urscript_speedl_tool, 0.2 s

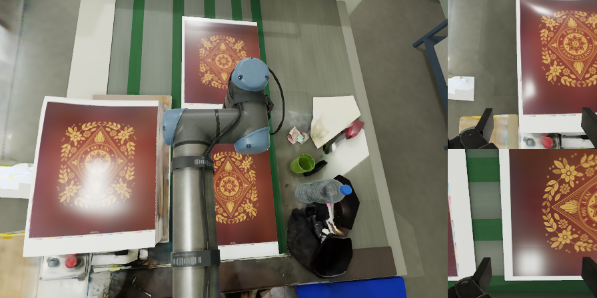R 114 700 269, 0 100 0, 5 0 -100, 87. L -463 482 -99, -4 86 51, 100 2 4, 88. Camera 923, 14 96 26, 99 -14 0

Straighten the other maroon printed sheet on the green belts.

speedl(in_tool([0.004, 0.006, 0.011, -0.03, 0.00, 0.00]), a=5) # right
rq_move(1) # right
speedl(in_tool([0.000, 0.000, 0.000, 0.00, 0.00, 0.00]), a=5) # left
rq_move(0) # left
